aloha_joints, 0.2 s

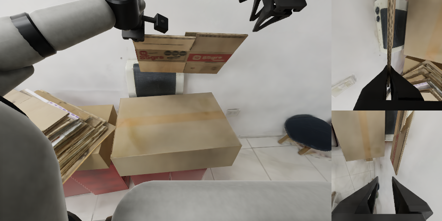R joints -67 76 -26 -134 1 39 -79, 504 -193 459, 54 7 -84, 83 11 55, 33. L joints -68 51 -46 -119 -29 55 -73, 610 169 383, 66 10 -75, -75 0 -66, 4. Torso joints 581. Base. Camera 64 60 547, 71 -1 -70, 0 -100 1
[-1.179, 0.889, -0.799, -2.075, -0.506, 0.957, -1.267, 0.05, -1.170, 1.330, -0.451, -2.335, 0.022, 0.684, -1.380, 0.37, 0.581, 0.000, 0.000, 0.000]

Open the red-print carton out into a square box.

[-1.179, 0.889, -0.798, -2.074, -0.506, 0.956, -1.267, 0.00, -1.286, 1.181, -0.606, -2.260, -0.071, 0.791, -1.396, 0.38, 0.581, 0.000, 0.000, 0.000]
